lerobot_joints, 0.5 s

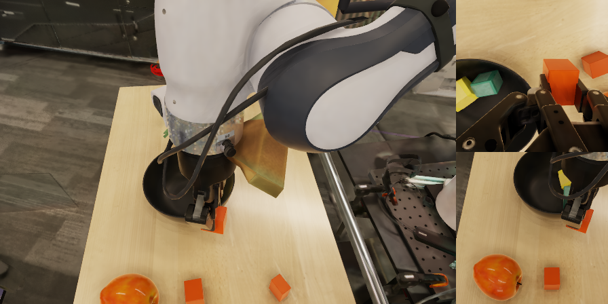R joints -7 12 14 -113 2 126 23, 594 76 109, 2 8 -100, 31 95 8, 28. Camera 594 339 552, -7 -66 -75, -99 10 0
{"j1.pos": -7.4, "j2.pos": 11.7, "j3.pos": 13.7, "j4.pos": -113.2, "j5.pos": 2.0, "j6.pos": 126.1, "j7.pos": 22.9, "grip.pos": 32}

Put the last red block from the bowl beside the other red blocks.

{"j1.pos": -1.4, "j2.pos": 13.7, "j3.pos": 15.4, "j4.pos": -117.2, "j5.pos": -3.6, "j6.pos": 131.9, "j7.pos": 46.1, "grip.pos": 0}
